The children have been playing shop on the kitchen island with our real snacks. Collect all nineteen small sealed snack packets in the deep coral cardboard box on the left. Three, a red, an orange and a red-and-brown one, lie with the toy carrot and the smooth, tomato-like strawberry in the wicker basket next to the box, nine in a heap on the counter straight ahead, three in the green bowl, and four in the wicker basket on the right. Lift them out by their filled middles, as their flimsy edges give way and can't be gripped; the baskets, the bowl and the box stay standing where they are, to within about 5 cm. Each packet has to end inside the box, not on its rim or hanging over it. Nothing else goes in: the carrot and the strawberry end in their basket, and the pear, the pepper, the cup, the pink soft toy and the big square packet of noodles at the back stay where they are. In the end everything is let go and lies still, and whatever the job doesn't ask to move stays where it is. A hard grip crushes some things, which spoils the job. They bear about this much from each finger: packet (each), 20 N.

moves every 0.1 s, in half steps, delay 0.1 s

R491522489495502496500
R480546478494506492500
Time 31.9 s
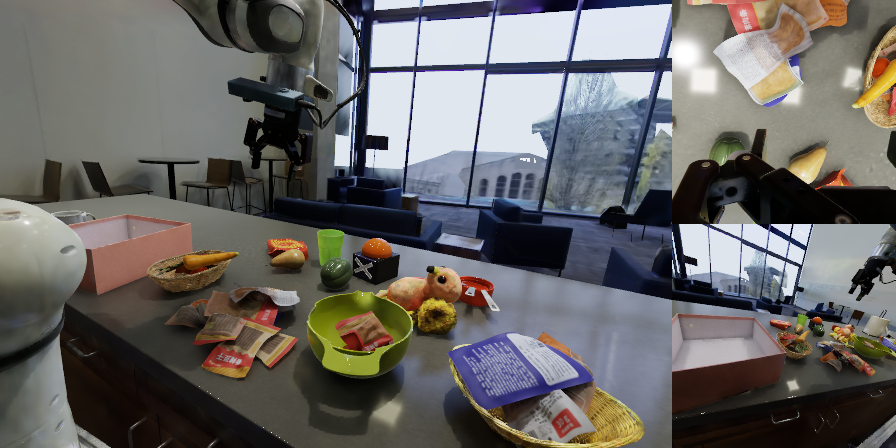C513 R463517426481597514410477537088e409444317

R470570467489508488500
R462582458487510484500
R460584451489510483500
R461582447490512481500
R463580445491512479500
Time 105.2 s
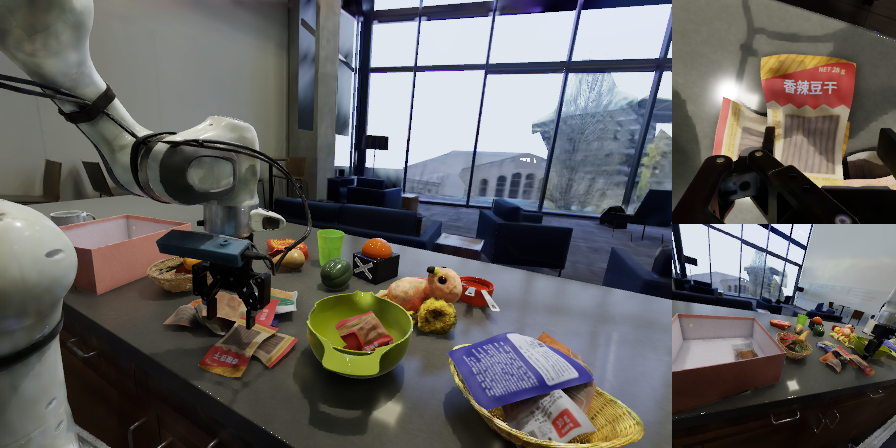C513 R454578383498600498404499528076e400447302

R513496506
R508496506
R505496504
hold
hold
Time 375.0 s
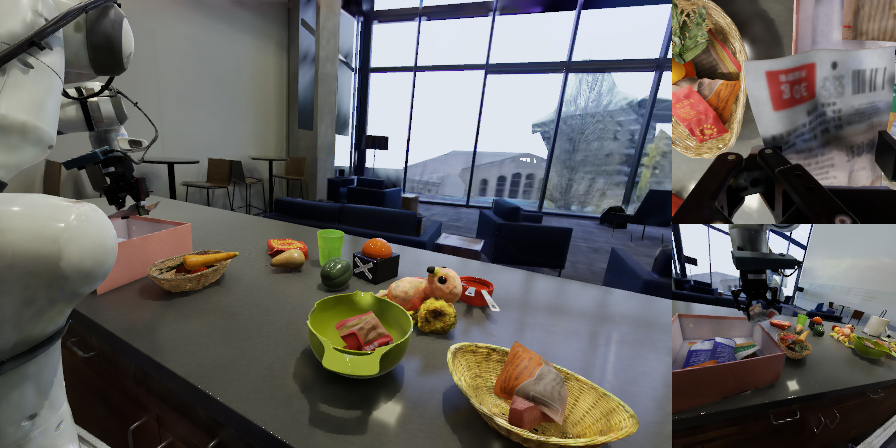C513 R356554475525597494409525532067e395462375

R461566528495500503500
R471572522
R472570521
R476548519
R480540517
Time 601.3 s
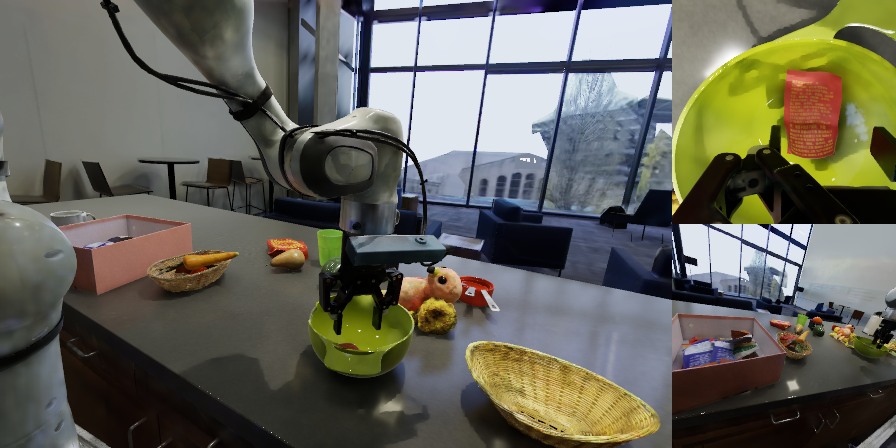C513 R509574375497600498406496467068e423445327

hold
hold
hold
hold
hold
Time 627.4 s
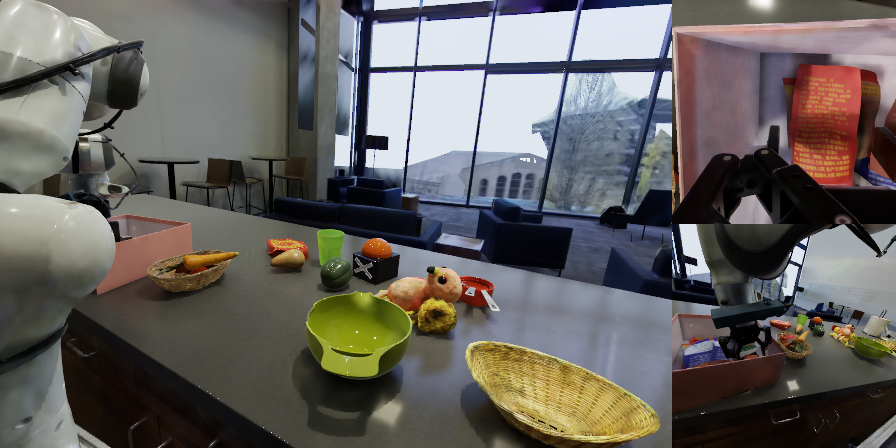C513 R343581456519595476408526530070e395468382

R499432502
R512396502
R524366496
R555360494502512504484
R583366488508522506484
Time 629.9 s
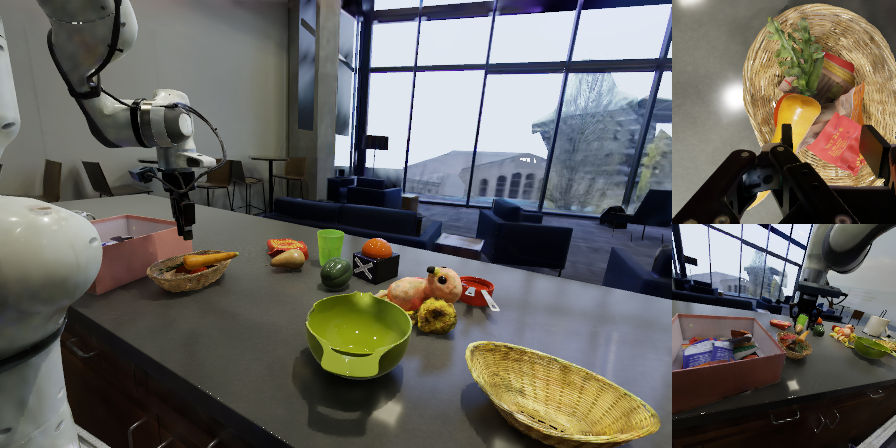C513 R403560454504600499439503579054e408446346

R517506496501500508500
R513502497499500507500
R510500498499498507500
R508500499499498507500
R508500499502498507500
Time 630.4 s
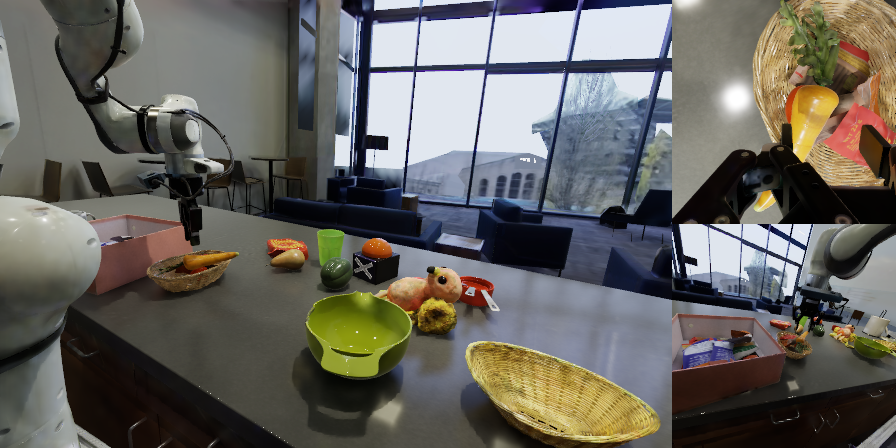C513 R407563454503600499441502581054e409446346

R507500498502498507500
R501498498499498507500
R498494499499498507500
R494490500499496507500
R494490500499496507500
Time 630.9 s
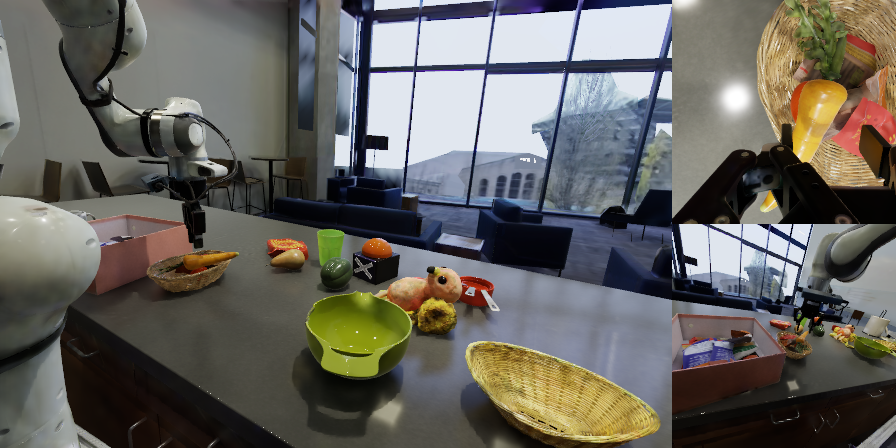C513 R409564453503600500442501582054e409446346

R493490499498496506500
R494490500498496506500
R494490500
R494492500
R496494499
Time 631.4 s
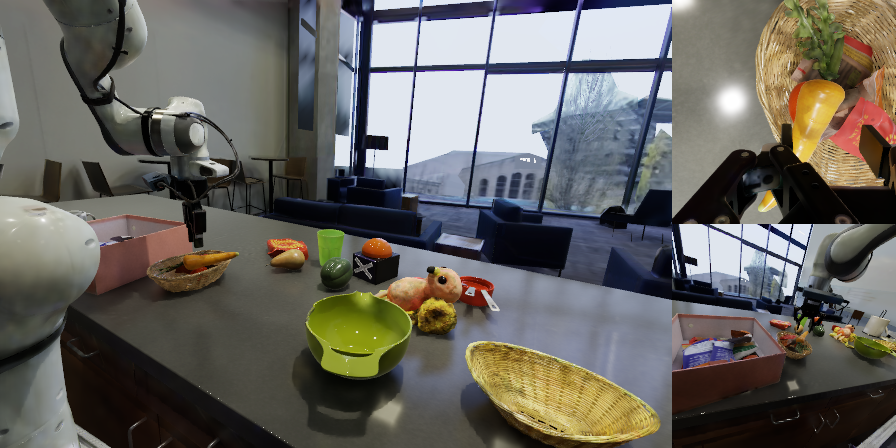C513 R409563454500600501441499581054e409446345

R496496499
R497496500
hold
hold
hold
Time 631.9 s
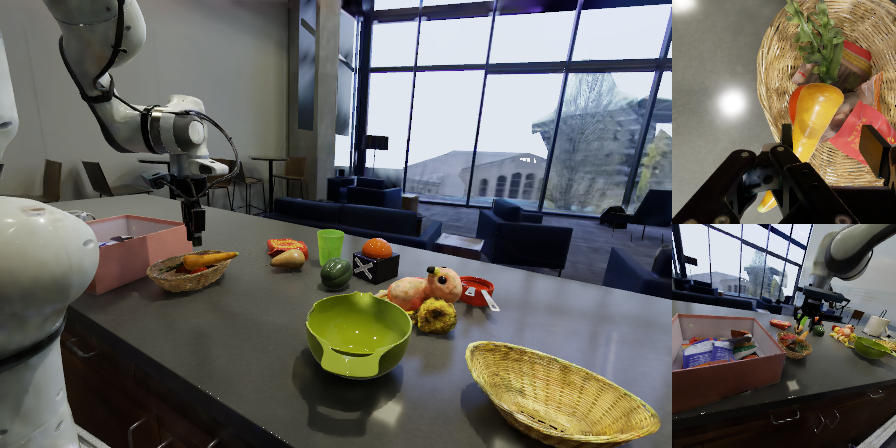C513 R408562453500600500440500580054e409446345

hold
R500504503
R499504502
R499504502
R499504502
R499504502
R500504503
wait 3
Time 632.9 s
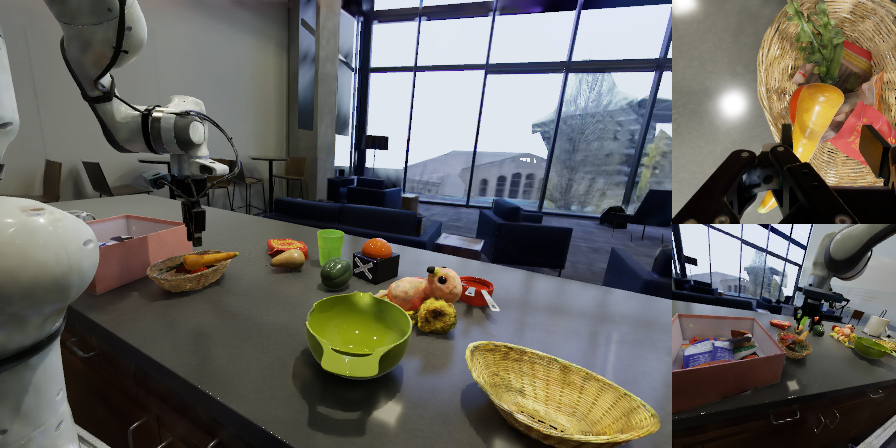C513 R408563453500600499440501580054e409446346

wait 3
R500506500501504498500
R500512500501508498500
R500518500501512498500
R502522501503514500500
R502520501503512500500
R502520501504514498500
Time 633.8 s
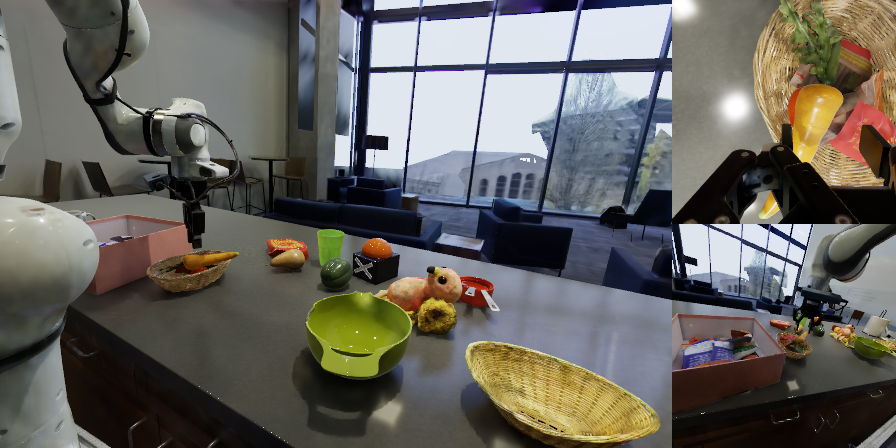C513 R408565454499600499445501583054e409446347

R501522498503514497500
R503524497503516497500
R504526495503516497500
R504526495503516497500
R505526494503516497500
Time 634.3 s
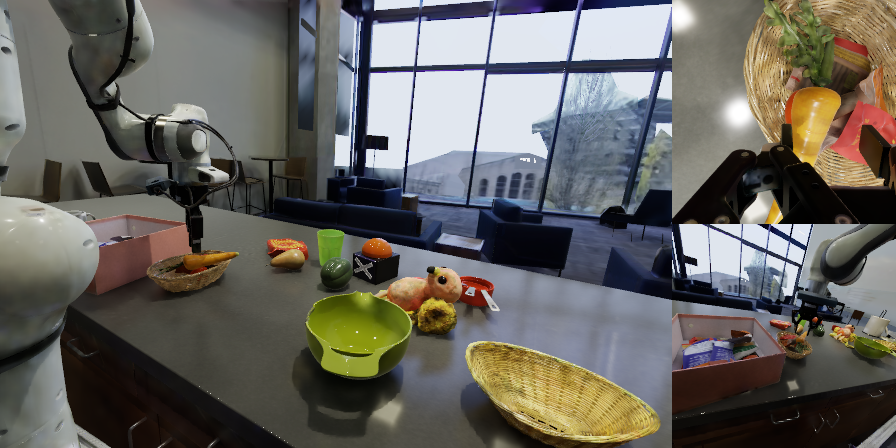C513 R407568454498600499452500588054e410447349

R505524494504514495500
R505524494504510495500
R506524492504508495500
R506524492504506495500
R506526492502504494500
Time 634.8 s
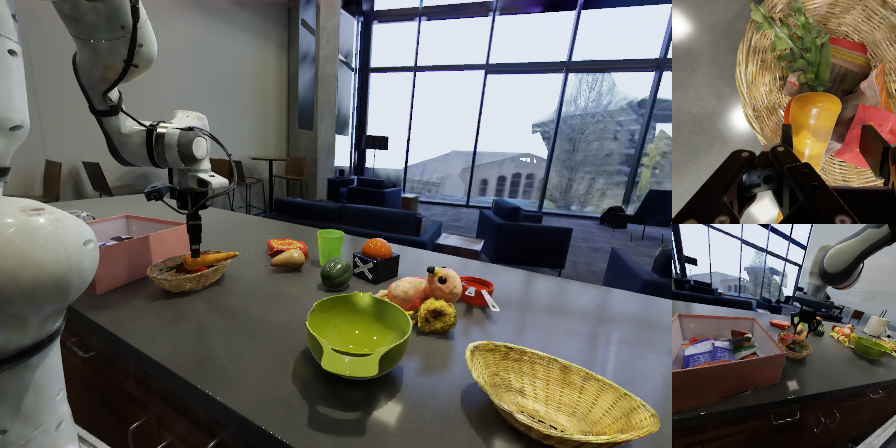C513 R407571454498600499458500591054e410448351

R506526492502504494500
R508526494502504494500
R508526494502504494500
R508526494502504494500
R509528492502502494500
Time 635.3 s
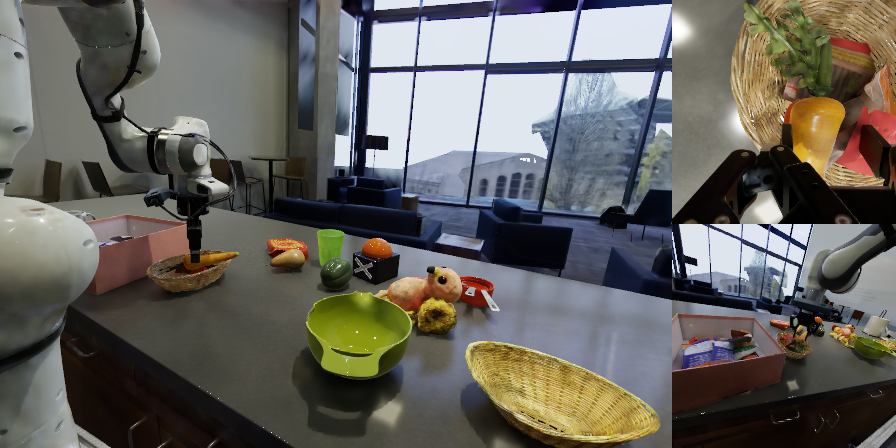C513 R407575455497600499460500592054e411448353

R508530491502502494500
R508530491502500494500
R509528489502500494500
R509526489502500494500
R507526488502500494500
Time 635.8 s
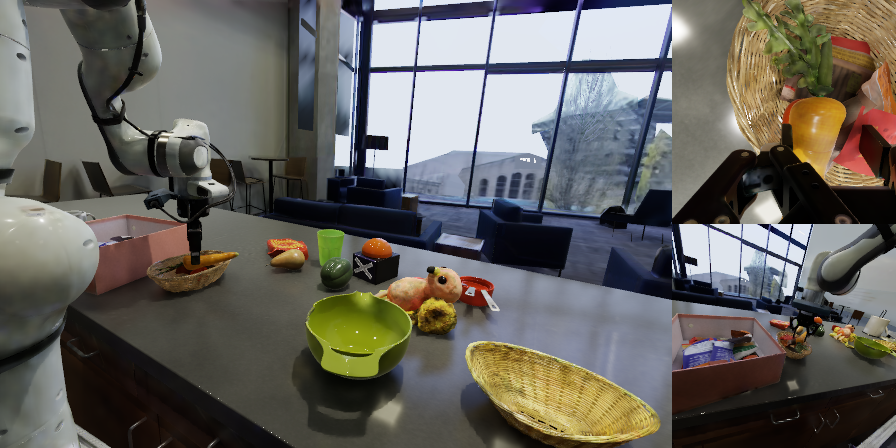C513 R407575455498600500460499592054e411448353

R507524488
R500500500500500500500
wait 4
R502502491
R506500487500500497500
R508500481500500494500
R508500481
R508500481
R508500481
R508500481
R508498481
R506498484
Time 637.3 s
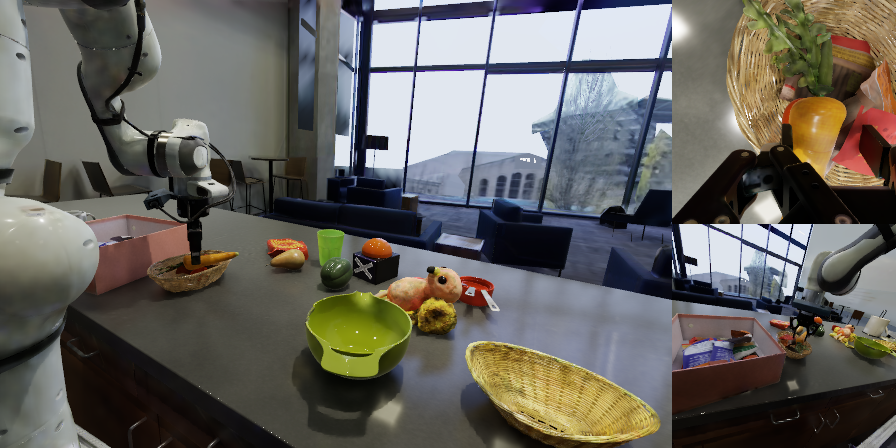C513 R408575454499600500460500592054e411448353

R505498488
R501498496
hold
R499500504
R498500506
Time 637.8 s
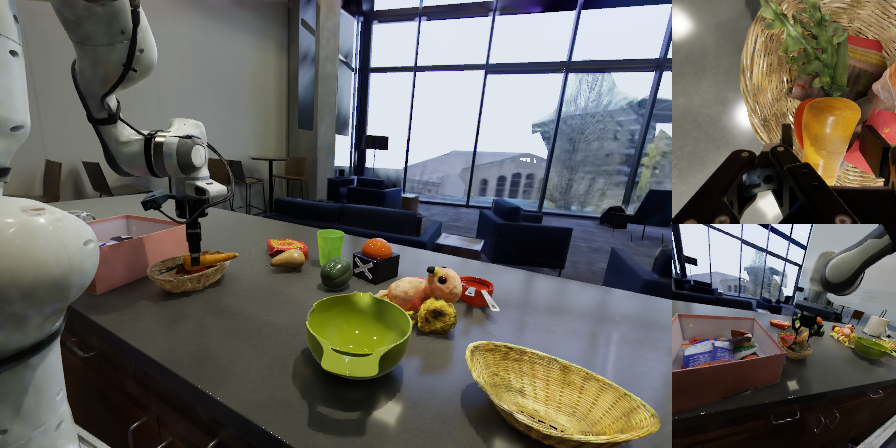C513 R408575452500600499460501592054e410448351

R498500506
R498500506
R498500506
R498500506
R499500507
R499500507
R500500506
R499500504
R499500504
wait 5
R500506503
R499514502
R499516502
R499520502
R500524500
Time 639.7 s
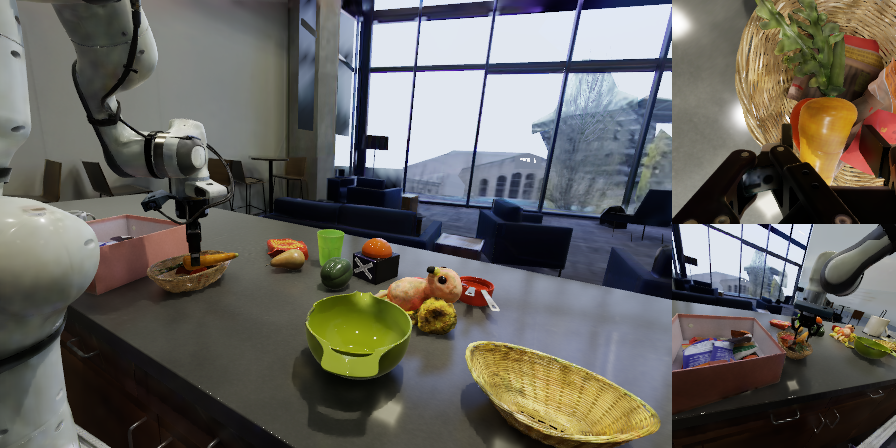C513 R408576453500600500460500592054e410448352

R500524500
R501524498
R501522496
R500500500500500500500
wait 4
R500502497500500500464
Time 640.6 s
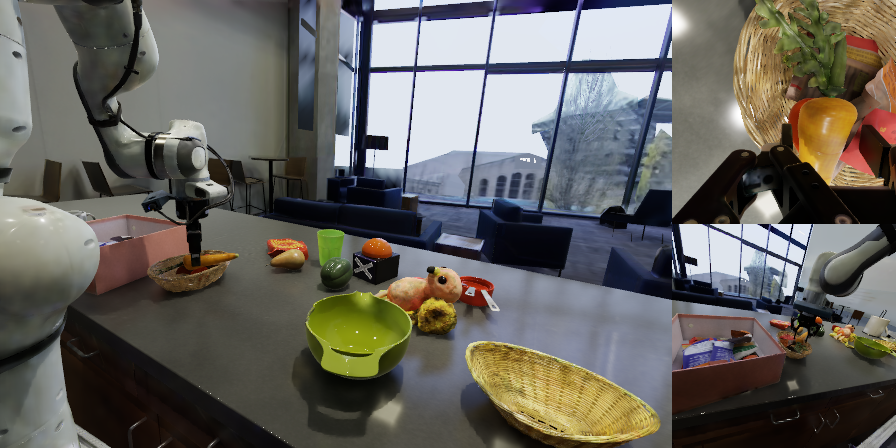C513 R408576454500600501460499592054e411448352

R500502497500500500464
R500502497500500500466
R501502496498500499476
R500502494498500499483
R500502494498500499484
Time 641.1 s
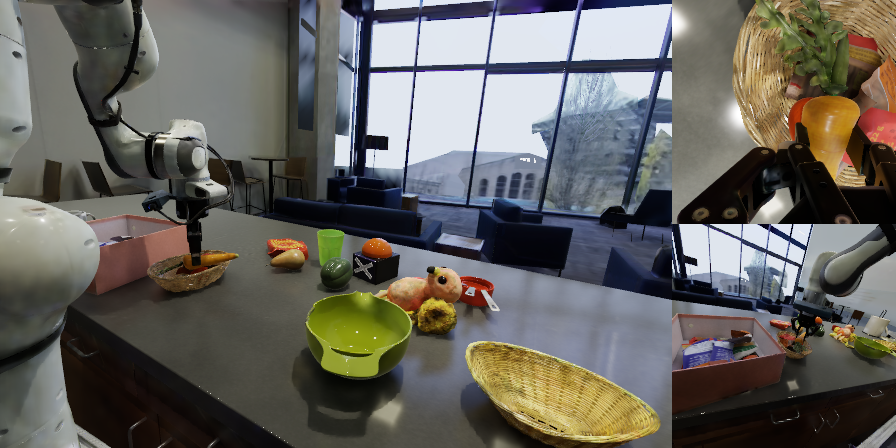C513 R408576454500600501460499592034e411448352

R500502494497500500484
R500502494497500500484
R500502494
R500502494
R500502494
R500502494
R501502496
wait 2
R500484497
R500466497
R501440498
R500414503
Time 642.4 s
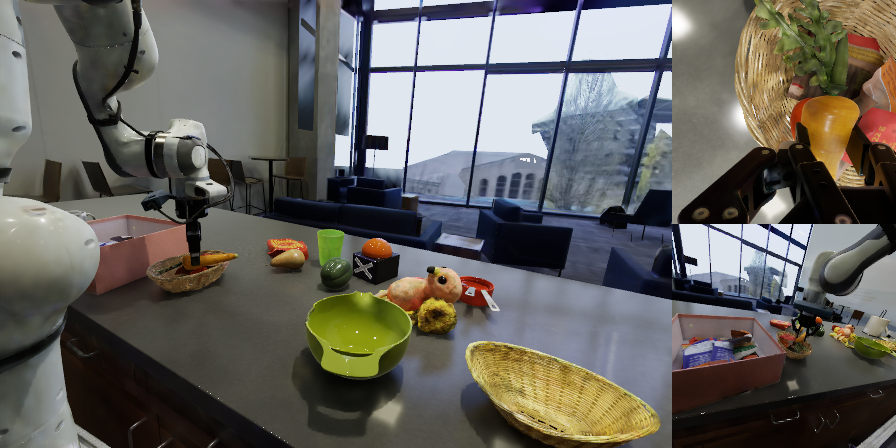C513 R408575452500600499460501592033e410448351

R499420507
R498438509506500502490
R496460507506500502490
R495476506505500504490
R495482506505500504490
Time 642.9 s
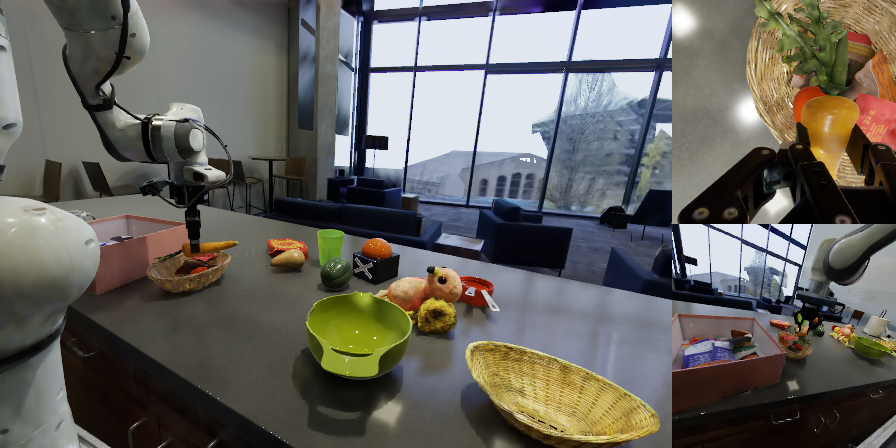C513 R408567453502600499460502592033e409446347

R495484506505500504490
R498484506
R498486506
R499490504
R500496503
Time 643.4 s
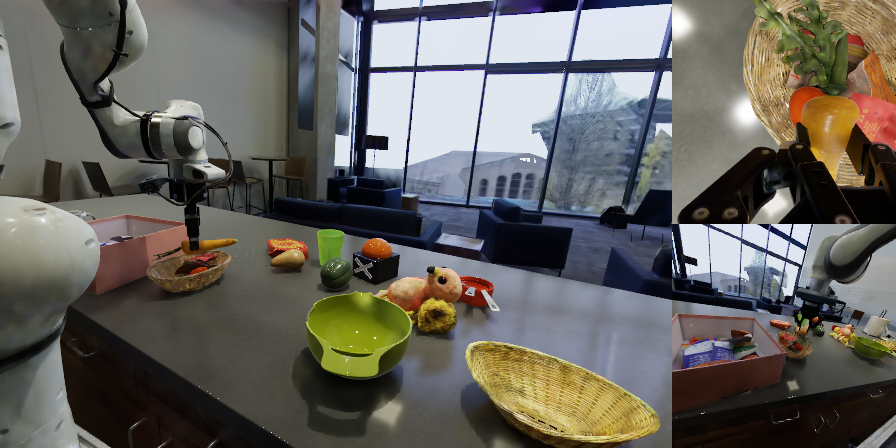C513 R408565453500600501461500592033e409446346

hold
R503504500
R503504500
R501504498
R500504500
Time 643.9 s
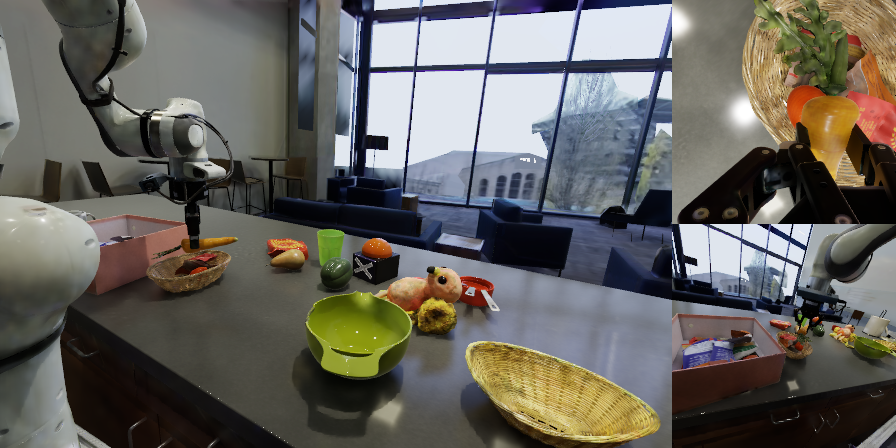C513 R408565453500600501460499592033e409446345

R500504500
R500504500
R500504500
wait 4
R523502485500490500490
R544502469500482500490
R565500453500474500490
R579494441500470500490
R581490435501468498490
R579492431503466500490
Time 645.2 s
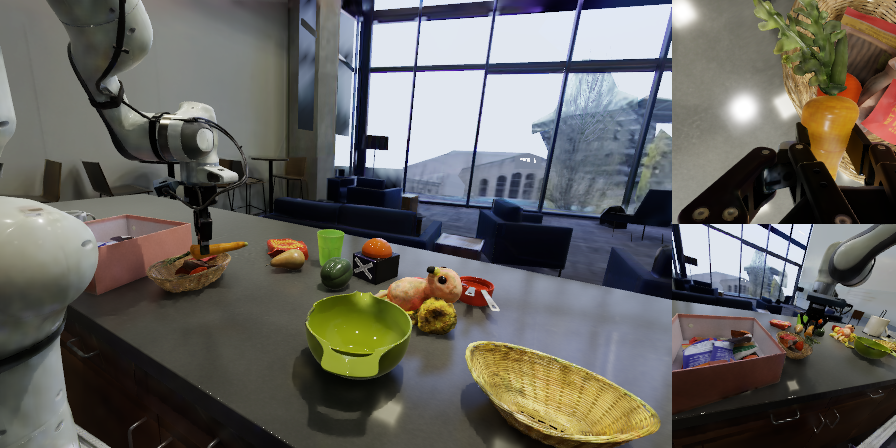C513 R419566447500600499447501585033e410445342

R576496431503466500490
R575500430503464500490
R555500447503474500490
R540524458503474500490
R527542468501472498490
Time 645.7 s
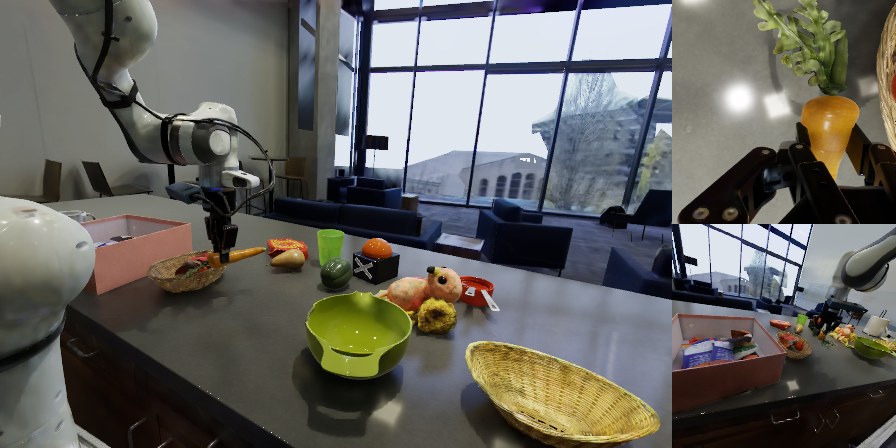C513 R432568437499600499432500573033e410444337

R522556474501472498490
R521556478501474498490
R517552489501482498490
R514544496501490498490
R508536499501494498490
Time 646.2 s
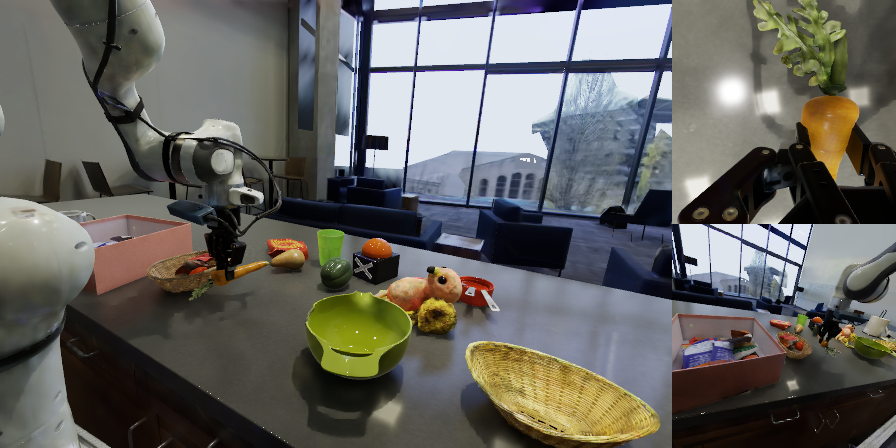C513 R434578433499600500422499563033e412445339

R506528502
R506524502
R506520502
R506520502
R506520502
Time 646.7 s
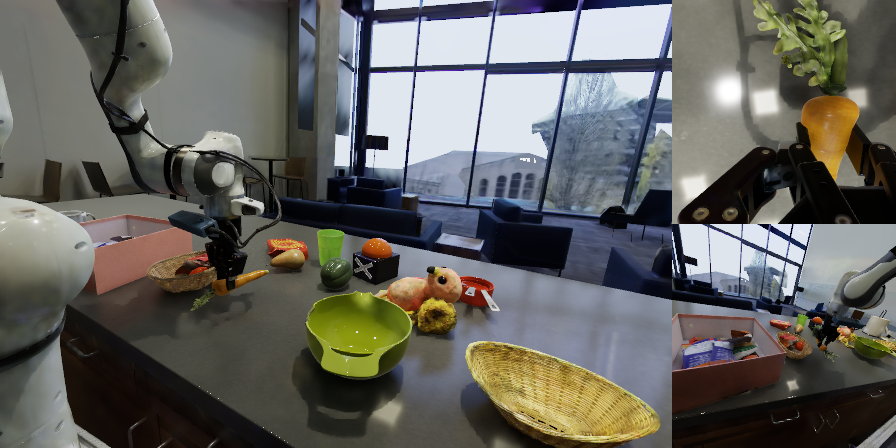C513 R434583433499600500422499562033e413445342

R506516502
R506510502
R506504502
R506502502
R506500502
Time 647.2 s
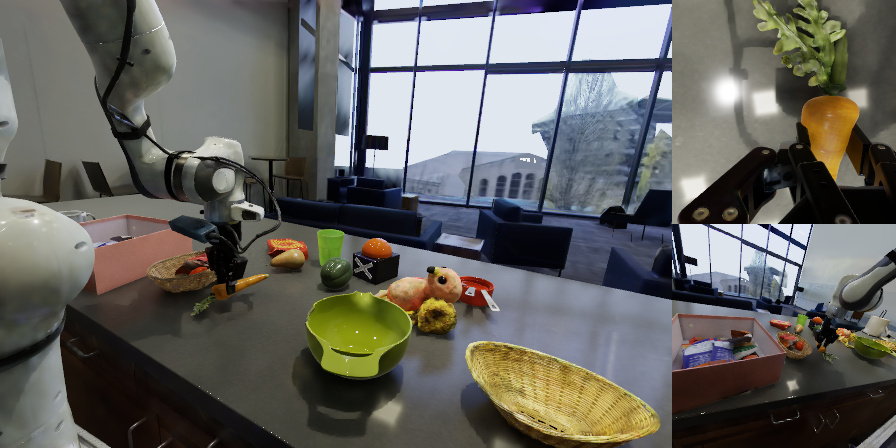C513 R434585433499600500422499562033e413446344

R507500501
R506500500
R506500500
R506500500
hold
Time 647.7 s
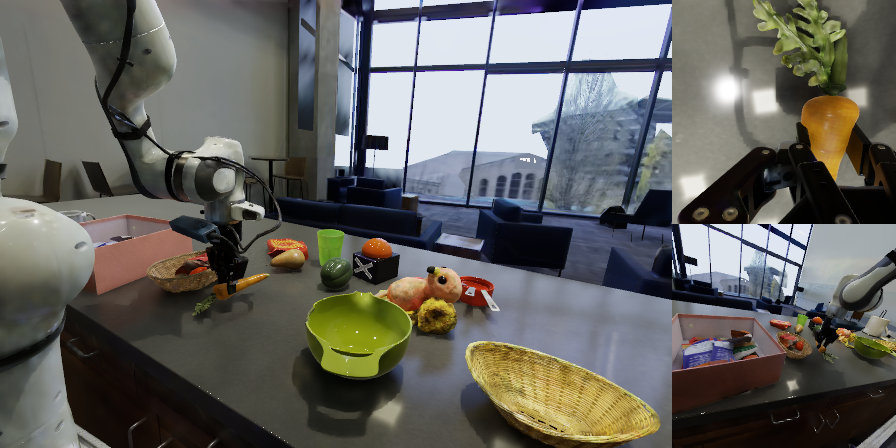C513 R435585433499600500421499562033e414446344

hold
R500506500
R499512502
R499518502
R498522499
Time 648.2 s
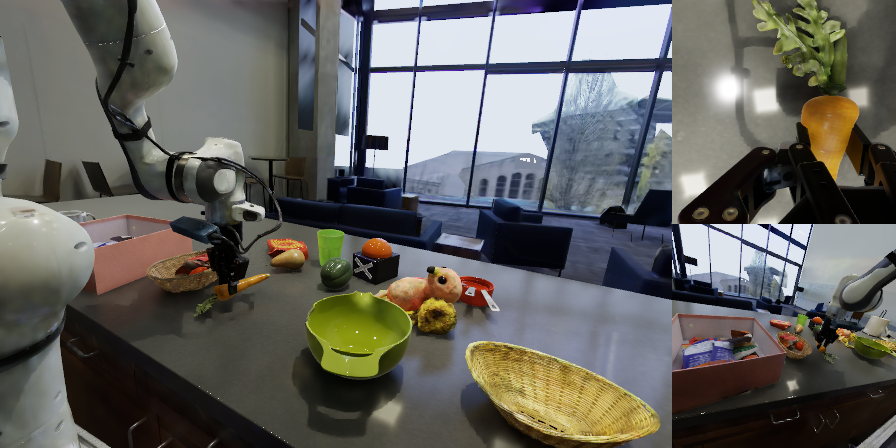C513 R435586433500600500421500561033e414446345

R498518499
R498516499
R498516499
R500500500
hold
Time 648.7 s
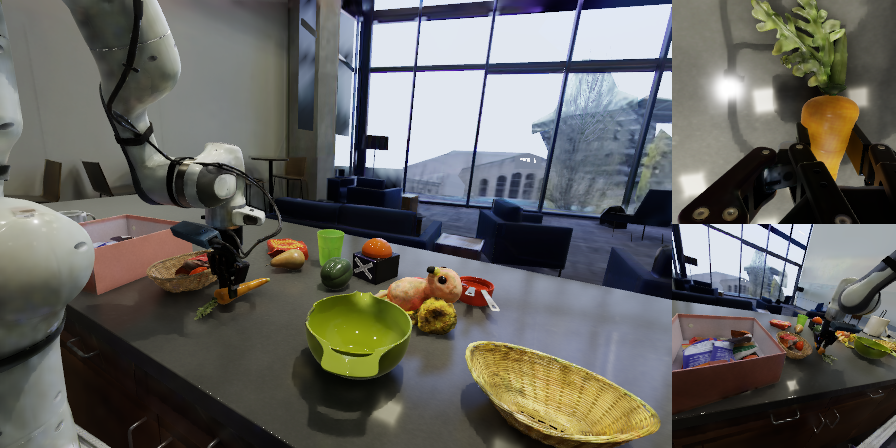C513 R435588433500600500421499561033e414446346

hold
hold
R500498500500500500516
R500498500500500500516
R500488500500500500516
R500480500500500500509
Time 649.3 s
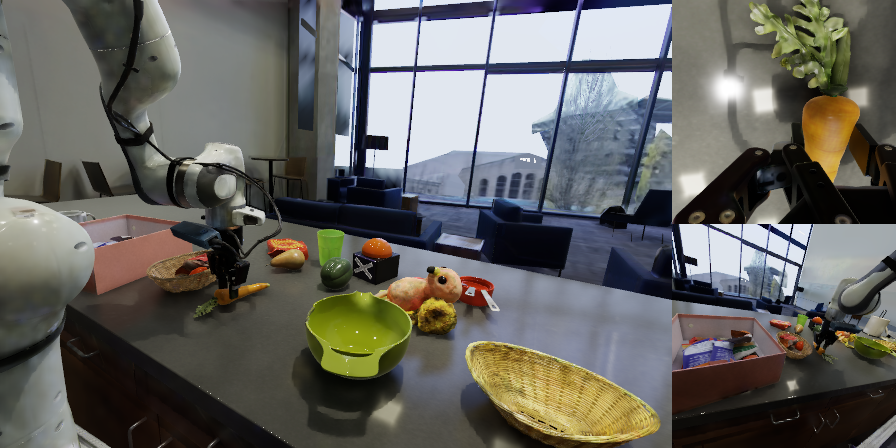C513 R436588433500600500421499561049e414446346

R497456503
R495432503
R483402514499500502519
R471380525499500502519
R457384539499488502517
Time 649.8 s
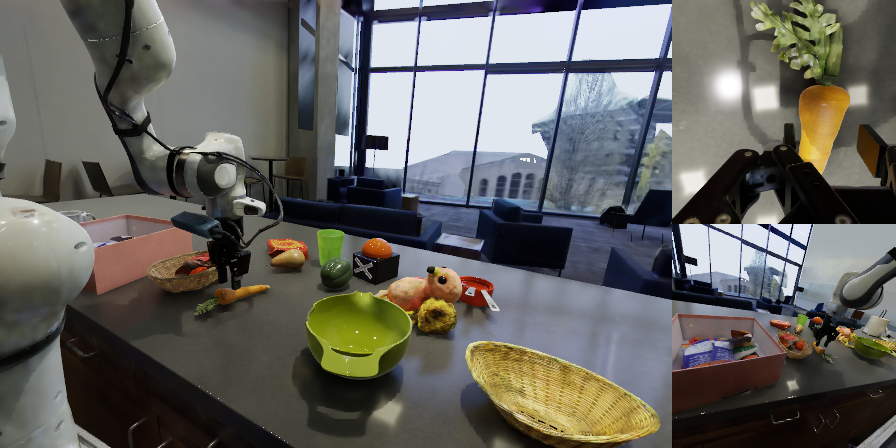C513 R436578435500600501421500561060e413445342

R443400546499476502508
R435428553499464502500
R432450556496454502500
R434468560496450502500
R436480564495448503500
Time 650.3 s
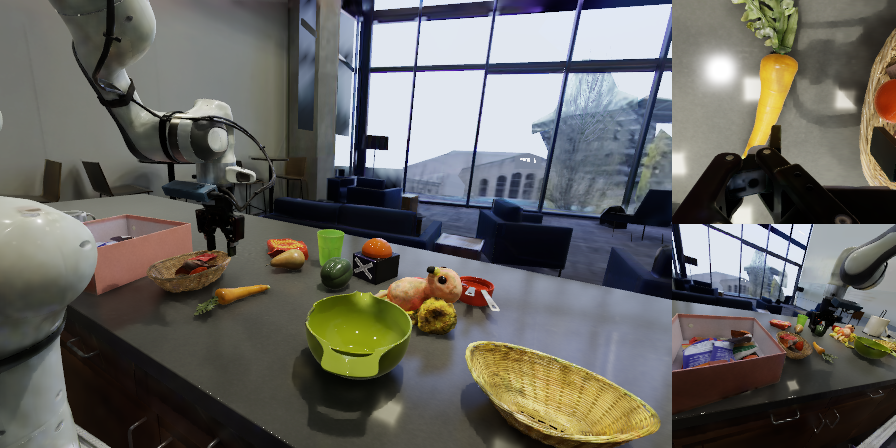C513 R427564444501600503410500544068e410445338

R437488569493448502500
R435494571493446502500
R435496574493446502500
R435498574493446502500
R437502572494448500500
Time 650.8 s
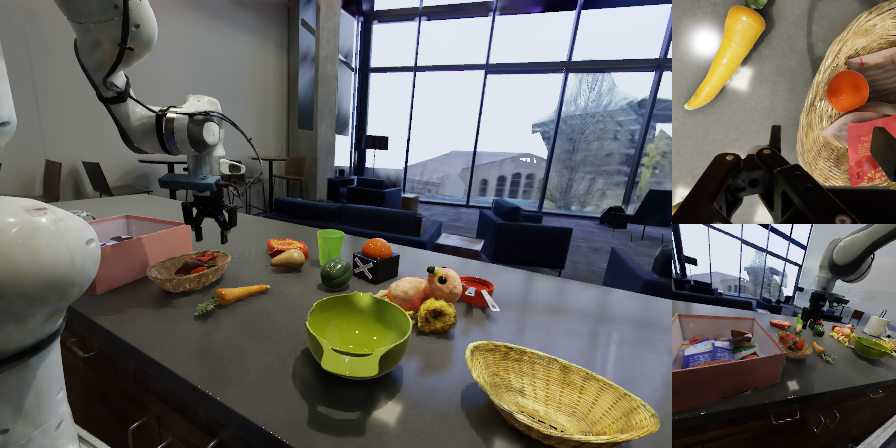C513 R417562455501600502401500514068e410446346

R441506568494452500500
R449508554494462500500
R456512544495472503500
R462514536495480503500
R467514530495484503500
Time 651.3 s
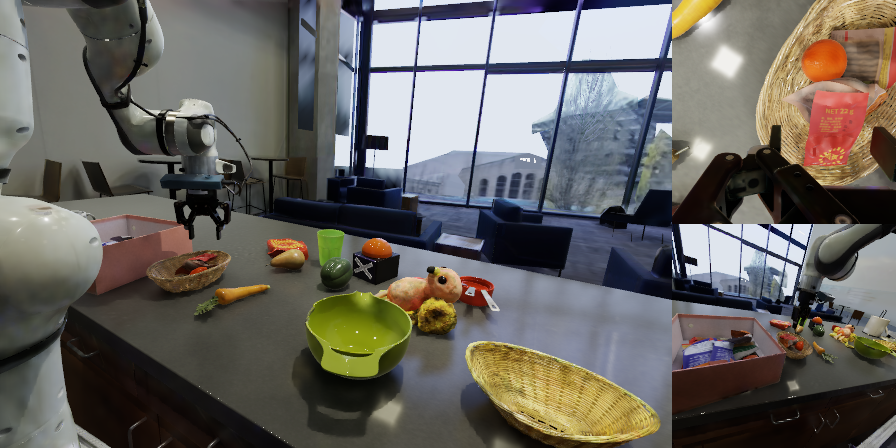C513 R410564464501600502400501492068e411449354

R470512527496488502500
R469510524496490502500
R471508522496490502500
R470508520496490502500
R470508520496490502500
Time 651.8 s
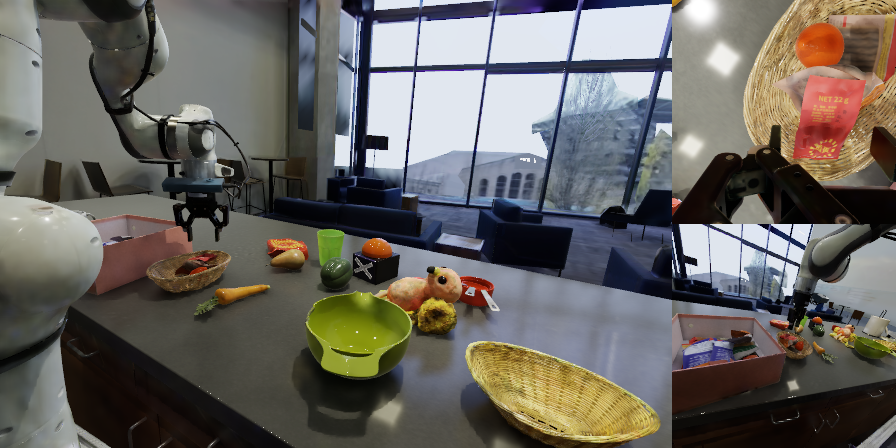C513 R408566468500600501401501488068e411450358

R473506517496492502500
R477504512497494500500
R481502510497494500500
R482500506
R482498506
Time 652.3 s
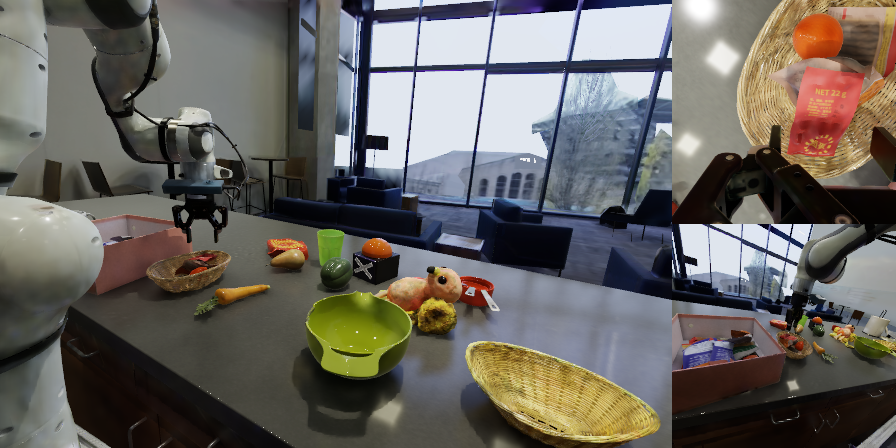C513 R407567469501600501401501486068e411451360

R482498506
R483498504
R489498504
R496500502
hold
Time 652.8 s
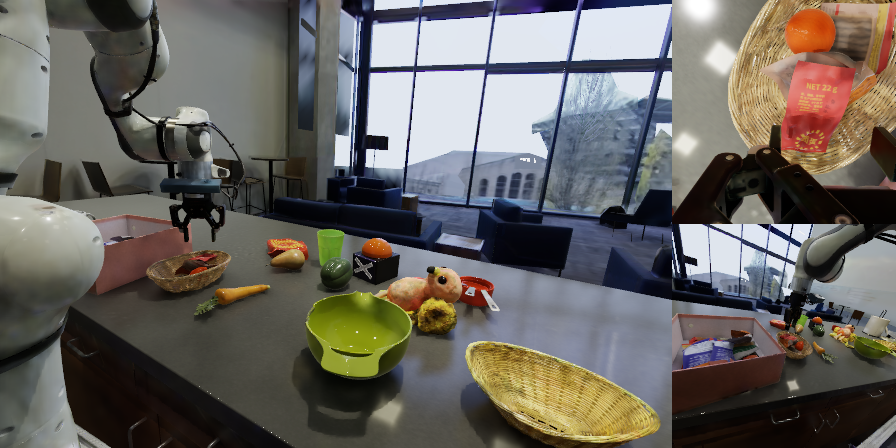C513 R405567470501600500401501484068e411452361

hold
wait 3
R501504498499504502500
R503510500497506500500
R503516500496508502500
R504520501494510500500
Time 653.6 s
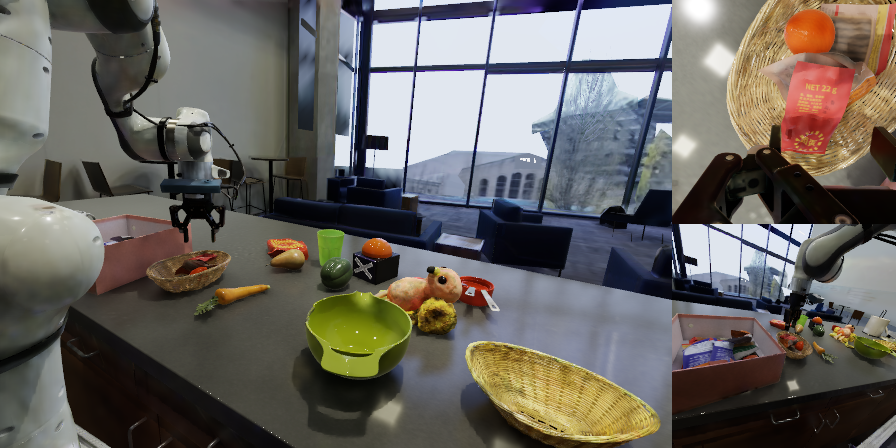C513 R405568470501600499401500484068e411452362

R503522503494512500500
R502522501494514500500
R500520503494514500500
R500520503496514499500
R500520503496514499500
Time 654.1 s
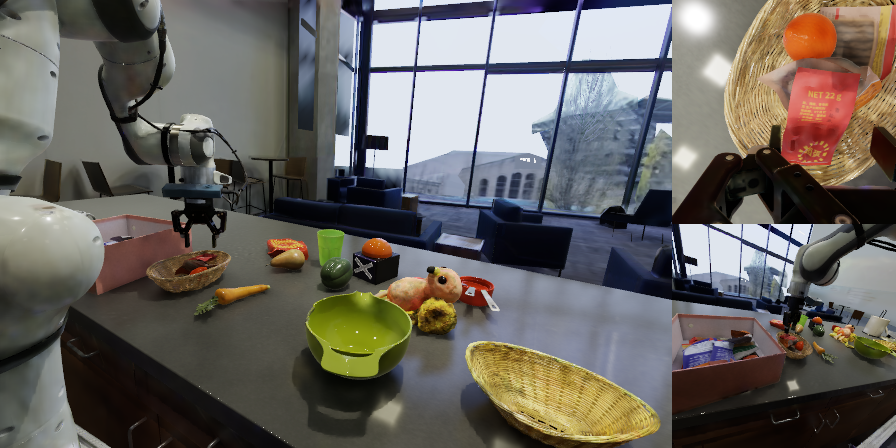C513 R405572469500600495401499488068e412454365

R502520501496514499500
R502520501494514498500
R502518501494512498500
R500518503497510497500
R500520503497510497500
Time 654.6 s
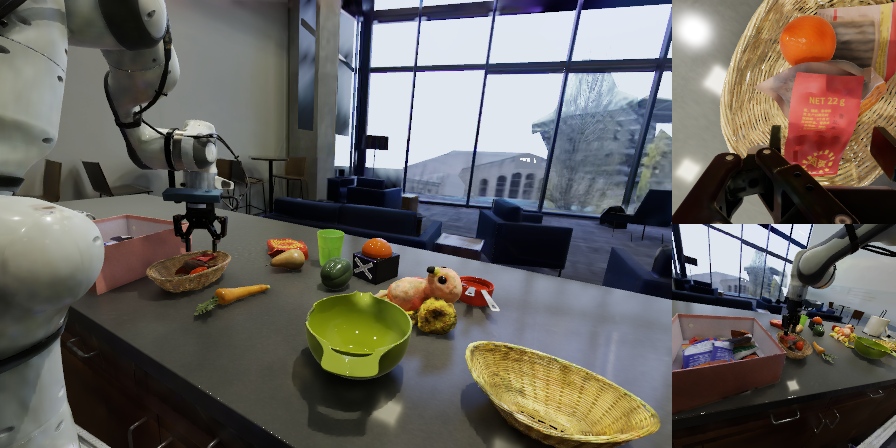C513 R405575469499600492400499493068e412455368

R499520502500508497500
R499520502500508497500
R500520503500506497500
R500522503501506496500
R500522506503506497500
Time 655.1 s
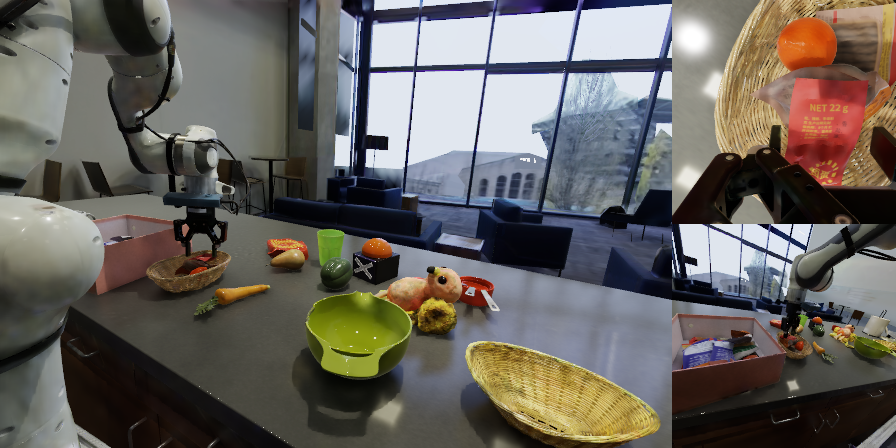C513 R405579468499599490400498494068e413457370

R500522506503506497500
R501522508504506495500
R501522508504506495500
R501518508505506497500
R501512508505506497500
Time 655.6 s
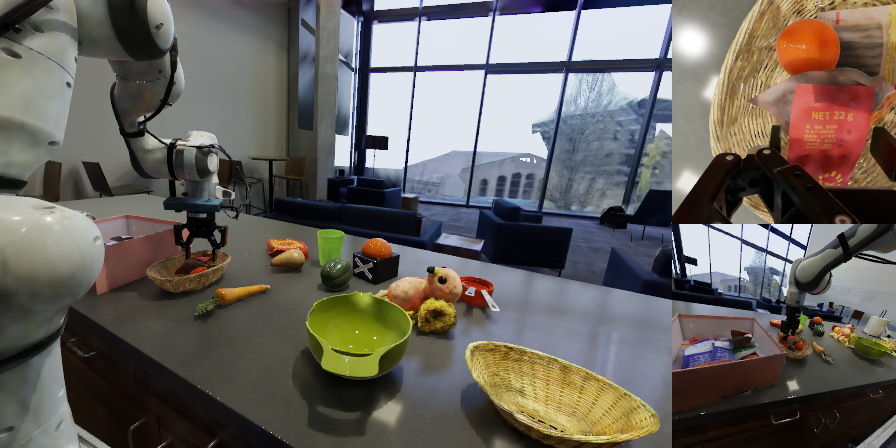C513 R405582468499599489400498495068e413458371

R502508507505506497500
R500504506505506497500
R500504506505506497500
R500504506504504495500
R500504503504504495500
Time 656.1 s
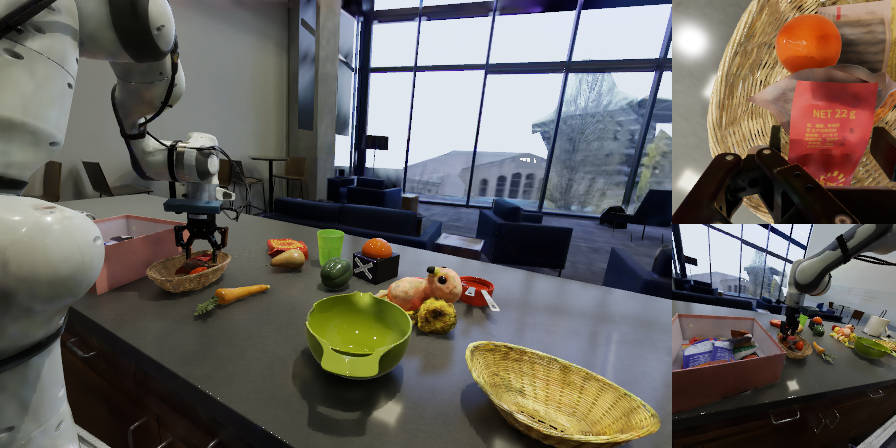C513 R405582469499599490400499496068e413458372

R500504500
R500504497
R501502496
R502502494
R503500497
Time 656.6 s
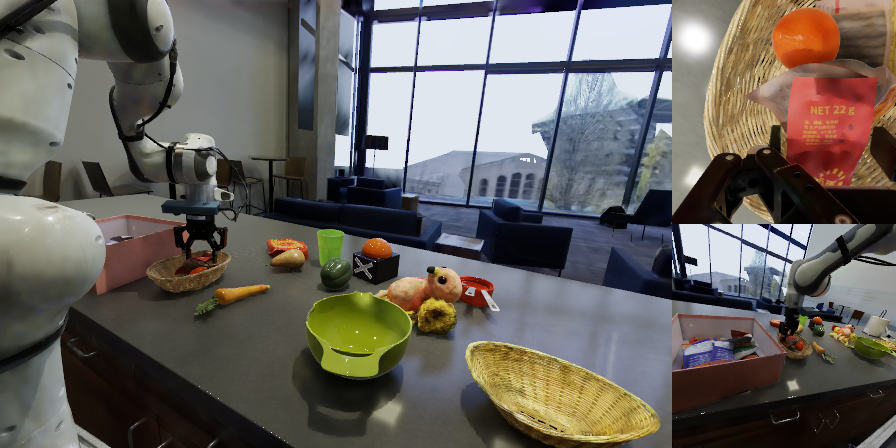C513 R405583469500600491400500497068e412458372

hold
hold
R500496497
R500496497
R500496497
R500496497
R500496497
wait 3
R500500500499500502491
R500502500499500502491
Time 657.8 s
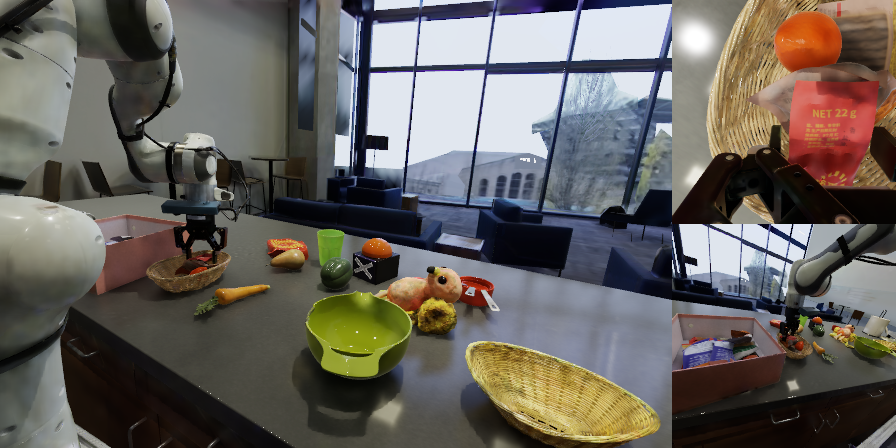C513 R405583469501600491400500497067e412458371

R500502500499500502493
hold
hold
hold
R500502500499500502505
R500500500499500502505
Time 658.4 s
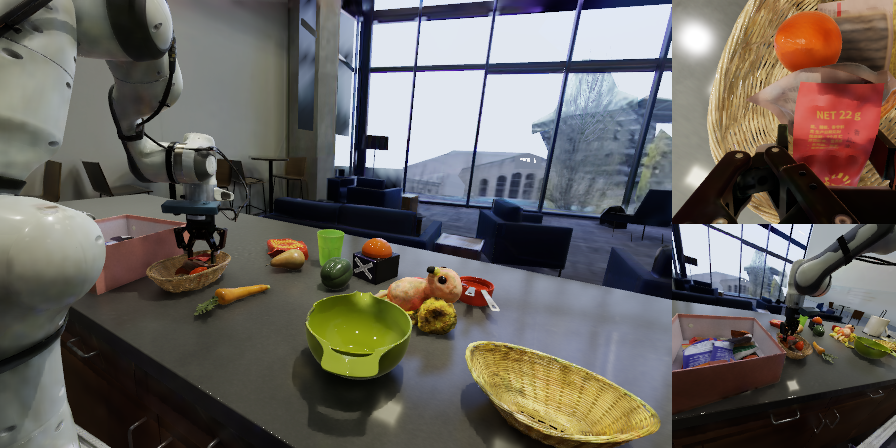C513 R405583469501600491400500497060e412458371

hold
R500502500
R499502502499498502494
R497500500499498502494
R497500500499498502495
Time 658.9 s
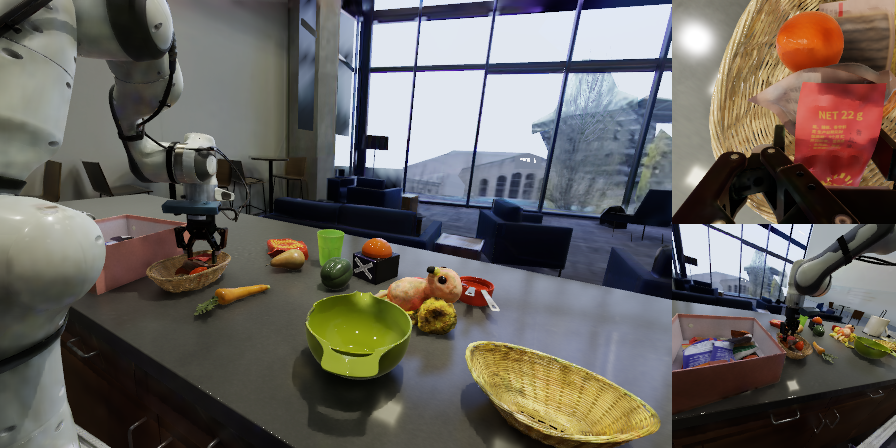C513 R406583469501600491400500497058e412458371

hold
hold
hold
R497500503
R497500503
